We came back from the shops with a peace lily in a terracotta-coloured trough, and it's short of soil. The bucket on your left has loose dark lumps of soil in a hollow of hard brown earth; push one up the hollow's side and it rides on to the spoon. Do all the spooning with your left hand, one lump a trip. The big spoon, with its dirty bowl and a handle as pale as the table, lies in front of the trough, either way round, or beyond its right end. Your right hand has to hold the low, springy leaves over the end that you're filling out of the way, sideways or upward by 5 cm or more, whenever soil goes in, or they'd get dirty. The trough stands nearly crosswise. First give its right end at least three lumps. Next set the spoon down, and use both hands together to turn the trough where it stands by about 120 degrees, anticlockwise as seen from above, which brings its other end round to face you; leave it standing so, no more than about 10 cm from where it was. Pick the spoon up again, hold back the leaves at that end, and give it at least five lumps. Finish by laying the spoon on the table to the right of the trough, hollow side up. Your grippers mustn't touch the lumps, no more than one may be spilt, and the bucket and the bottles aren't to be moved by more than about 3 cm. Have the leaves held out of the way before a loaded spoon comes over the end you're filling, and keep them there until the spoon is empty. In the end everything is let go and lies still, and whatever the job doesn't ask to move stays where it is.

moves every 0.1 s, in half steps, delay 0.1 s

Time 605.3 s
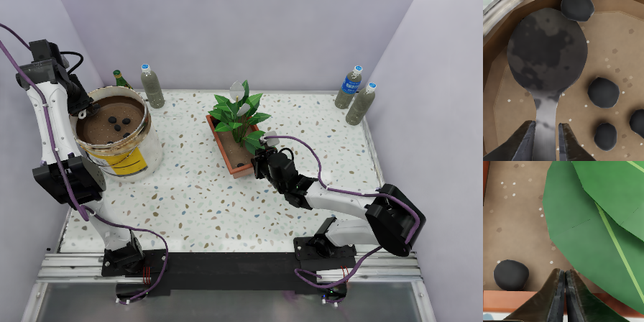C559 R514709378455534583589513543000 L385672394479585549584490553012

R502508498 L494472499510498504490
R502508498 L494466499511496504490
R502508498 L496468497515498507490
R502508498 L499472496517500509490
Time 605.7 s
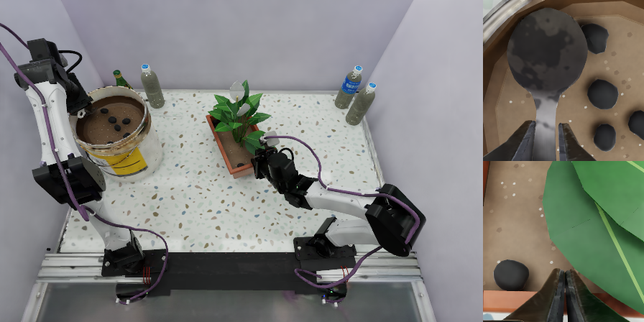C559 R514709378455534583589513543000 L384671394479584550584489553012

R502508498 L501474492520502516490
R502508498 L504470489525502520490
R502508498 L502468488532504528490
R502508498 L501468494537506533490
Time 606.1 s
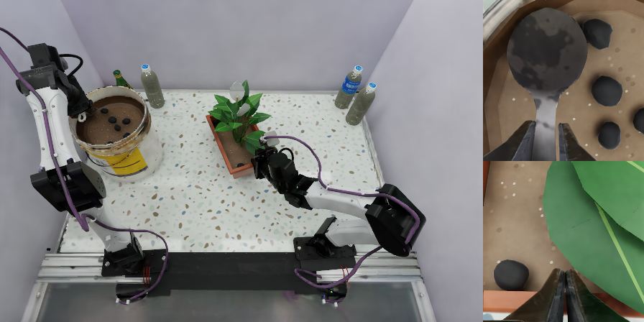C559 R514709378455534583589513543000 L384672392476581554584490553012

R502508498 L498476500541506535490
R502508498 L497482508542508538490
R502508498 L494488513543508536490
R502508498 L491486517539506535490
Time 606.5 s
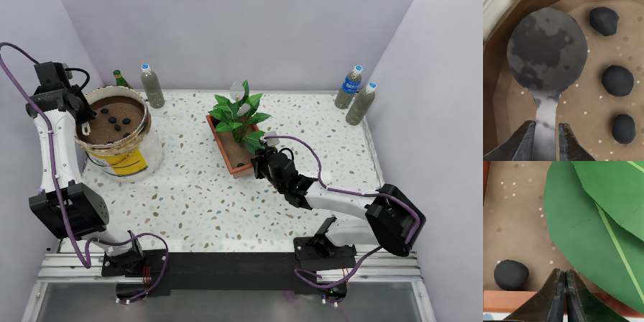C559 R514709378455534583589513543000 L386674388470571564587494548012

R502508498 L489480518539504533490
R502508498 L490472521532504526490
R502508498 L491474517530502523490
R502508498 L491476515530502523490
